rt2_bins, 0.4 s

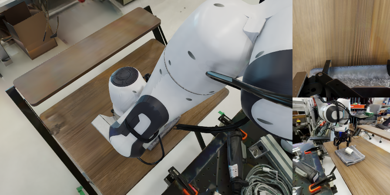R 538 149 15, -1 -1 -100, 100 4 -1, 89. Camera 228 366 810, 42 -38 -82, -67 -74 0

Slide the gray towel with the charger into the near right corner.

0 131 91 128 128 129 125 1
